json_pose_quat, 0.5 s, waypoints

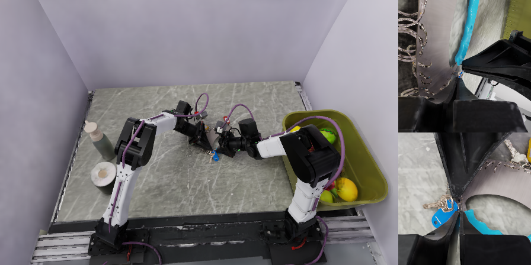R 347 -77 30, 34 78 -52, 92 -40 -1, 3. L 365 -41 29, -20 -84 -50, -16 -48 86, 2. Camera -141 19 881, 57 -2 -82, -6 -100 -2
{"right": {"position": [0.347, -0.077, 0.030], "rotation": [0.270, -0.733, -0.475, -0.406], "gripper": 0.003}, "left": {"position": [0.365, -0.041, 0.029], "rotation": [0.497, 0.858, -0.119, -0.048], "gripper": 0.002}}

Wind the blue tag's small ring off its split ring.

{"right": {"position": [0.351, -0.079, 0.036], "rotation": [0.358, -0.640, -0.410, -0.543], "gripper": 0.000}, "left": {"position": [0.366, -0.040, 0.030], "rotation": [0.494, 0.860, -0.119, -0.049], "gripper": 0.000}}
